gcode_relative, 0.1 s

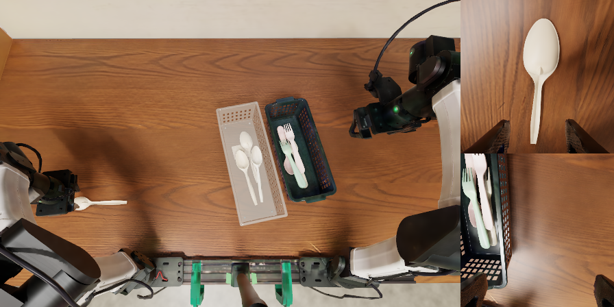R 322 -295 206, 7 12 -99, 19 -98 -10, 76. L 181 430 85, -1 -1 -100, 100 9 -1, 40. Camera 64 32 786, 33 0 -95, 0 -100 0

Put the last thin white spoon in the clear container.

T1 G91 G1 X0.0 Y0.0 Z0.0 A0.0 B0.0 C0.0 S76.3
T2 G91 G1 X-0.7 Y-1.7 Z-1.9 A-0.2 B0.2 C-0.3 S41.0
